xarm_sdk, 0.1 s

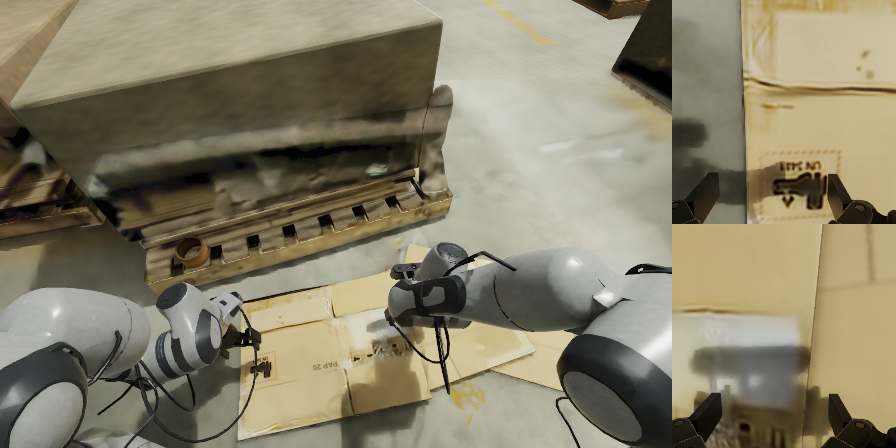R 414 -105 63, 0 20 -98, 24 -95 -20, 88. L 312 359 62, 3 -16 -99, 23 -96 17, 88. Camera -15 7 1012, 64 9 -76, 5 -100 -7
right.set_servo_cartesian([414.0, -104.6, 62.9, -168.6, -2.8, 13.6])
right.set_gripper_position(850)
left.set_servo_cartesian([312.1, 358.6, 61.9, 170.4, 0.4, 13.4])
left.set_gripper_position(850)

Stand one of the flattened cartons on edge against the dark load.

right.set_servo_cartesian([405.7, -101.8, 44.8, -173.3, -0.6, 13.7])
left.set_servo_cartesian([301.3, 352.5, 43.5, 173.7, 0.2, 13.4])
left.set_gripper_position(847)
